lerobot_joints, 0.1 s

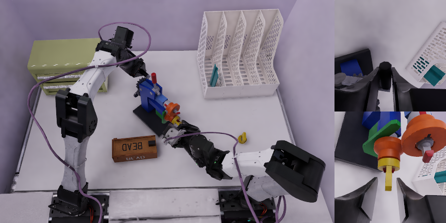R joints 57 78 18 44 27 -38, 265 -70 111, 84 48 -25, 50 -52 69, 32. L joints -20 128 123 -53 3 -66, 503 82 154, 47 -24 -85, 58 -64 50, 19. Camera -165 16 952, 51 -4 -86, -4 -100 2
{"right_j1.pos": 57.0, "right_j2.pos": 78.0, "right_j3.pos": 18.2, "right_j4.pos": 44.0, "right_j5.pos": 27.0, "right_j6.pos": -38.1, "right_grip.pos": 37, "left_j1.pos": -19.5, "left_j2.pos": 127.7, "left_j3.pos": 122.9, "left_j4.pos": -53.2, "left_j5.pos": 3.4, "left_j6.pos": -66.3, "left_grip.pos": 21}

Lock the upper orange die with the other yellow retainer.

{"right_j1.pos": 58.7, "right_j2.pos": 69.8, "right_j3.pos": 14.1, "right_j4.pos": 38.9, "right_j5.pos": 29.2, "right_j6.pos": -36.5, "right_grip.pos": 40, "left_j1.pos": -19.8, "left_j2.pos": 127.7, "left_j3.pos": 122.9, "left_j4.pos": -53.3, "left_j5.pos": 3.4, "left_j6.pos": -66.3, "left_grip.pos": 0}
